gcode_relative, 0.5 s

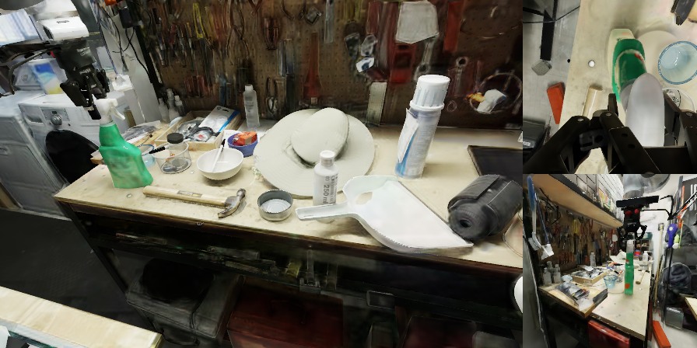R 465 -19 234, 1 0 -100, 97 24 1, 43. Camera -18 -612 441, 78 28 -57, 28 -96 -8

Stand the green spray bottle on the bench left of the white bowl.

G91 G1 X0.7 Y-0.1 Z2.5 A0.0 B-0.2 C-0.1 S0.3
